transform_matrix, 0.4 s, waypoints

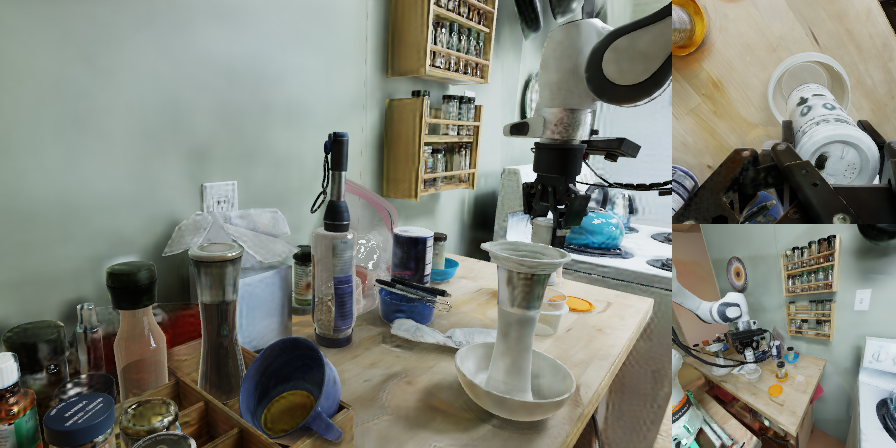R 348 -63 167, 0 0 -100, -82 57 0, 49. Camera 110 716 339, 68 -71 -21, -72 -69 2
matrix: -0.575 -0.818 0.003 0.348 -0.818 0.575 -0.003 -0.063 0.000 -0.004 -1.000 0.167; gripper: 0.049

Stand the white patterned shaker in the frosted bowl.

matrix: -0.573 -0.820 -0.001 0.349 -0.820 0.573 -0.004 -0.064 0.004 -0.002 -1.000 0.115; gripper: 0.009
